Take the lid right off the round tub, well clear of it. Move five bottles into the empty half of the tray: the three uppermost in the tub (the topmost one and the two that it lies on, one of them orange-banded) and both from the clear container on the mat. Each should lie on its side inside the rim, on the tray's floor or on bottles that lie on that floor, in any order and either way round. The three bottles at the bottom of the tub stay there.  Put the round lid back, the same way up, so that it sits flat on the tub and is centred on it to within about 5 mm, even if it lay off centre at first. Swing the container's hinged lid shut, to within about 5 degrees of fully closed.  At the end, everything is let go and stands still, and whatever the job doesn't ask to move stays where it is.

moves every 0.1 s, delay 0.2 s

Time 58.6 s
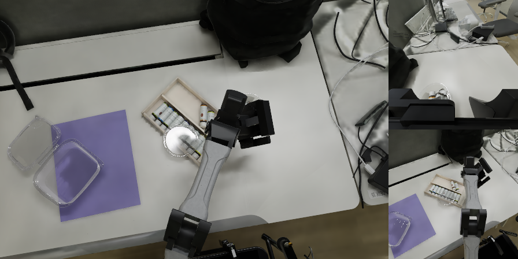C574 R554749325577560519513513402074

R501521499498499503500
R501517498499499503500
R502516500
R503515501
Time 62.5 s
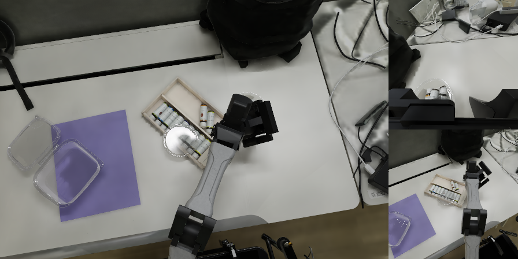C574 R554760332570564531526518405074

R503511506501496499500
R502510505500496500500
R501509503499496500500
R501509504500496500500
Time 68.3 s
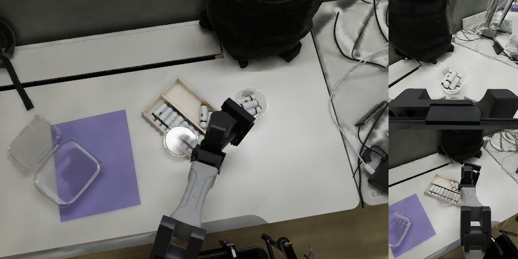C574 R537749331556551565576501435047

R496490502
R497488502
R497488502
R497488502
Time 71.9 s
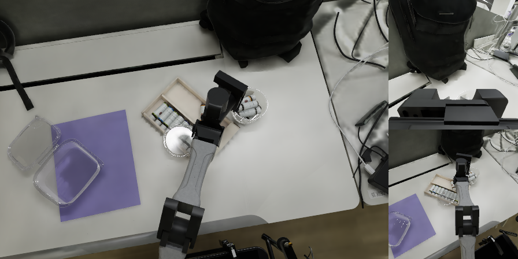C574 R540747359555530578583495444027

R503524500497500500500
R502525499497500501500
R502524500497500500500
R502524499497500501500
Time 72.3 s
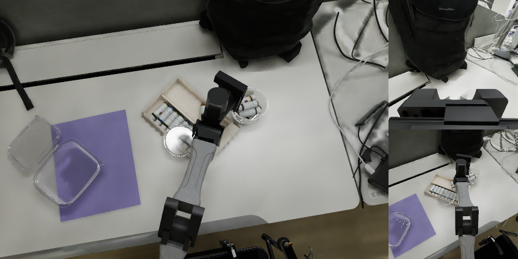C574 R540748360554531578583495444027

R502522499497500501500
R502519498
R501518499
R502518498
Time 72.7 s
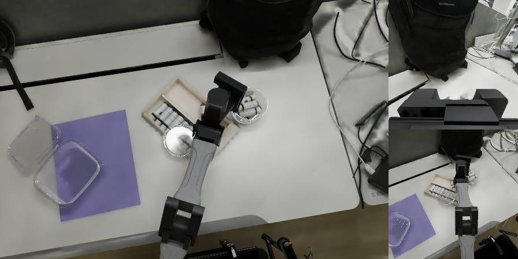C574 R540750360554531578583495444027

R502517498
R502518498
R501517498
R501513498
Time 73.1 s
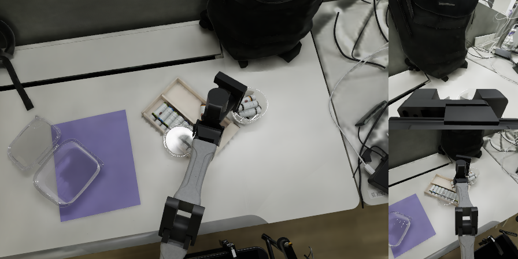C574 R540751360554531578583495444027

R502506498
R502498500
R502495501
R502495500
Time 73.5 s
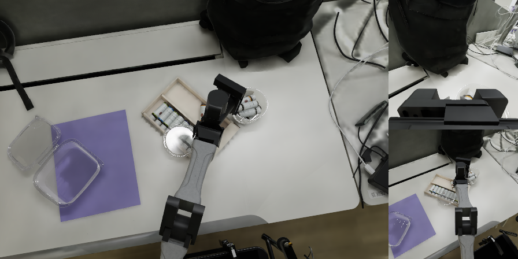C574 R540756360554534577583494445027

R502497500
R502499500
R501499500
hold
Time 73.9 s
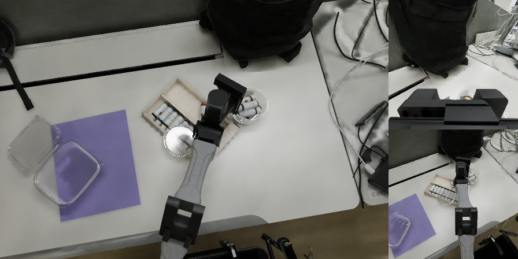C574 R540755360554534577583494445027

hold
hold
R499499500500500499473
R500499500500500499473
R500499500500500500486
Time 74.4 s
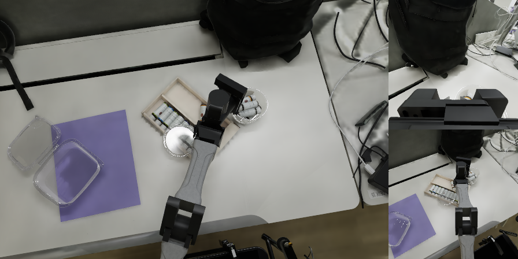C574 R540755360554534577583494444015

R499499500500500500492
R499499500500500500492
R499499500500500500492
R499499499
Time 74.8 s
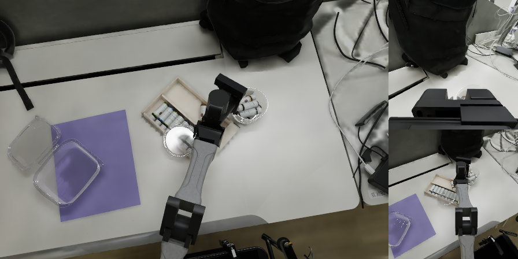C574 R540755360554533577583494444009

R499499497
R497500494498502500492
R495499491497503500492
R495500487496504501492
R498500483495506501492
R498499485496506501492
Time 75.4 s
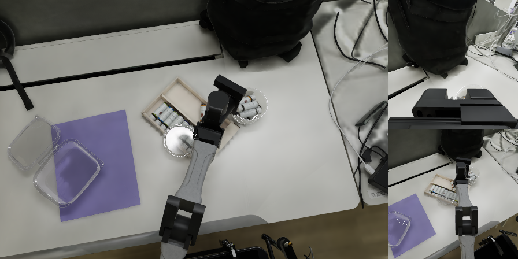C574 R540755358554533577583494445009

R498499487497506501492
R498499487497506501492
R498499486497506501492
R498499486498506501492
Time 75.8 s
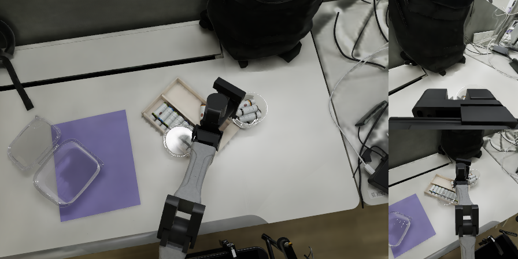C574 R540755355556535575581492442008

R498499487498506501492
R498499490498506501492
R498499492498505502493
R498500493498505502493
